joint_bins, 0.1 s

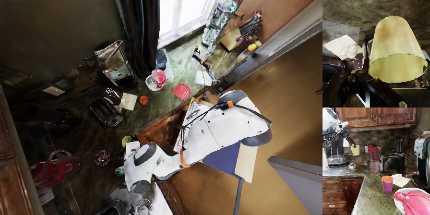R joints 46 -12 1 -125 -38 123 86, 457 321 293, 52 -19 -84, 36 93 1, 77. Camera 286 182 988, 8 -21 -97, -92 -38 0

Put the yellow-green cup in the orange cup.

128 129 128 129 128 127 129 109
